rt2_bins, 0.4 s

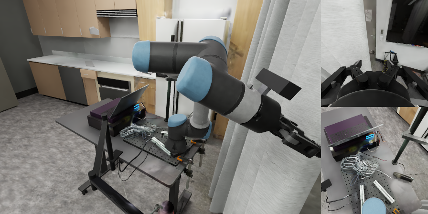R -644 164 561, -52 -72 -46, -81 59 0, 84. Camera -732 590 785, 76 -48 -44, -54 -84 0

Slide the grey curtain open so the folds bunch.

0 137 111 128 127 128 128 218
